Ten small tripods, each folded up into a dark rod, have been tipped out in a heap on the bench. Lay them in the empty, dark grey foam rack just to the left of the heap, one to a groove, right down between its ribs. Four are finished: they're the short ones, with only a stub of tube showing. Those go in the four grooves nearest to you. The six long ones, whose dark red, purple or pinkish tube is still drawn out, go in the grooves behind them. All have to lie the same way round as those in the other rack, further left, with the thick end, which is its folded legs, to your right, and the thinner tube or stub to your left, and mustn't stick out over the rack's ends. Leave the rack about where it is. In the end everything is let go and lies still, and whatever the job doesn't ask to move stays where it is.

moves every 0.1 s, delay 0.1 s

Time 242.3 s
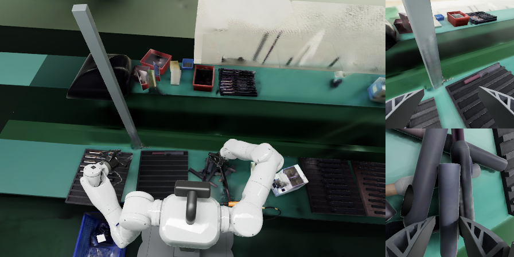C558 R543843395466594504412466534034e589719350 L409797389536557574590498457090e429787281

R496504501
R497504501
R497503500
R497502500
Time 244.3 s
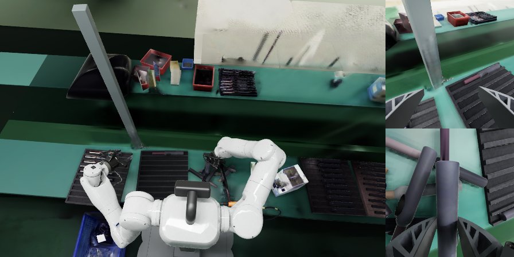C558 R535831391471596503407471523026e587708349 L409797389536557574590498457090e429787281

hold
hold
R497500498500498500490e498500501
R488502493500490499490e491501504
R474504485501480497490e482502508
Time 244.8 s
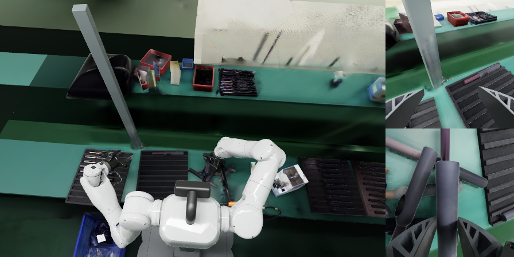C558 R534832390472596501406472518026e585708350 L409797389536557574590498457090e429787281

R461505477501472497490e472504511
R452507468501465496490e465506512
R448509461502460495490e458508512
R445509455502456495490e453509510
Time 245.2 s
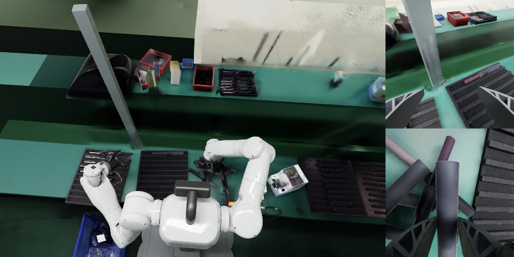C558 R517835379481598493407479471026e573710354 L409797389536557574590498457090e429787281

R445509451503454495490e450510507
R446508450504453496490e448512504
R448507448504454496490e448512500
R450505450505457497490e450512497
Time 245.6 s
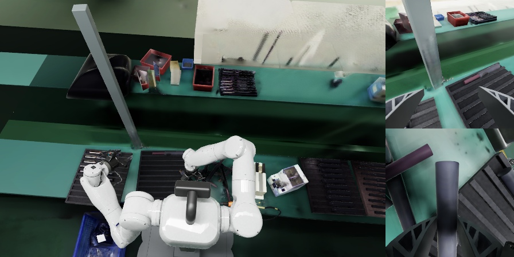C558 R496838361495599490444489418026e554714357 L409797389536557574590498457090e429787281

R453503453506460499490e454512494
R459501458505465499490e461510492
R465500464505472500490e467509492
R472499473504479501490e476506493
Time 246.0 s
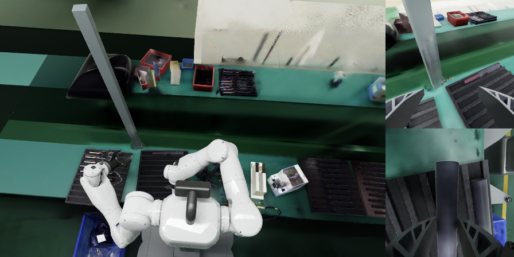C558 R481839347501600497486497401026e539718356 L409797389536557574590498457090e429787281

R484499482502487501490e486504495
R493499492501495500490e494502498
R498500497
R498500498
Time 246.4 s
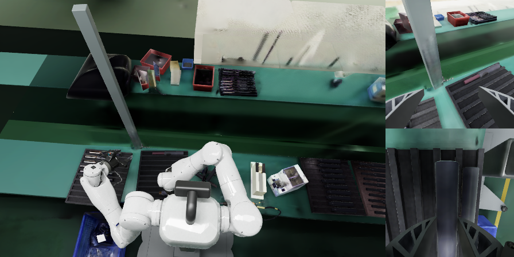C558 R476839342500600500502500400026e534720354 L409797389536557574590498457090e429787281

hold
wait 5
R499506501
R499512501499501501490
R500515501
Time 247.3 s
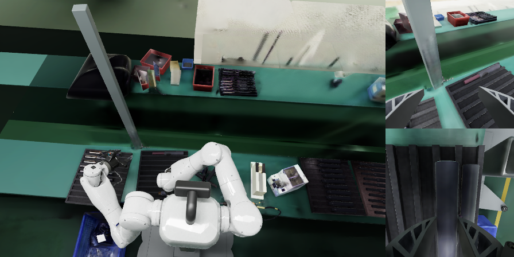C558 R474841342500600500501500400026e533721354 L409797389536557574590498457090e429787281

R501515501
R501516501
R501515500
R501511500
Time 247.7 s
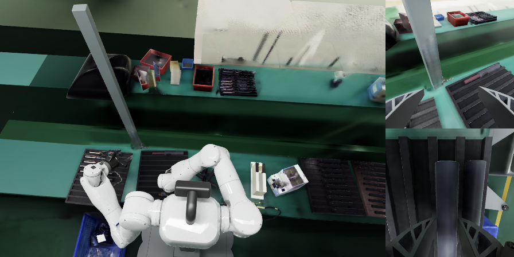C558 R474846342499600500501500400026e532725354 L409797389536557574590498457090e429787281

R501508500e504512500
R501505500500499500514e505509501
R501502500500500500508
R500500501500500500507
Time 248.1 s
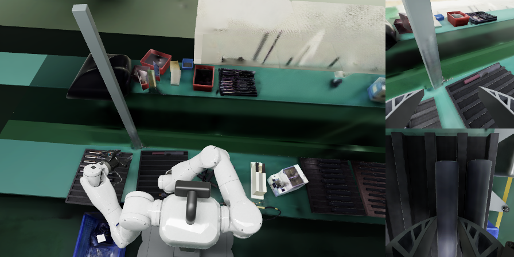C558 R474848342500600500502500400031e533729353 L409797389536557574590498457090e429787281

hold
hold
hold
R501487500
R501474500
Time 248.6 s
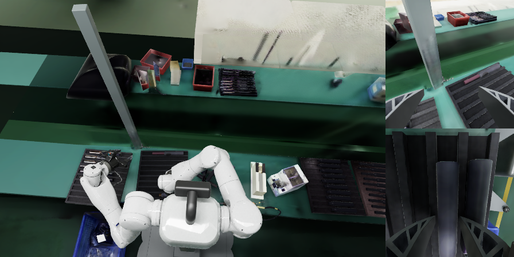C558 R475848342500600500502500400034e534728354 L409797389536557574590498457090e429787281

R513462507499508500511
R527458512498516499511
R520474511499511499507
R506491504e504488500
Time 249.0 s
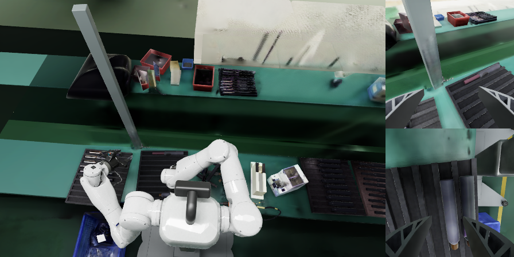C558 R481834344501600497489498401044e541719356 L409797389536557574590498457090e429787281

Re497495499
hold
hold
hold
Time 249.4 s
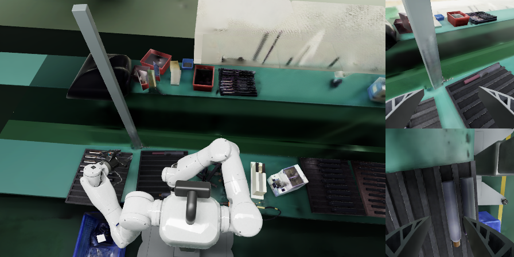C558 R482833344500600497487497401045e544716356 L409797389536557574590498457090e429787281

R510501509500504498500e505498501
R532503528500514496500e520495504
R564504553500528493500e541490505
R592503565499540491500e558486504
R611500564498548490500e568484498
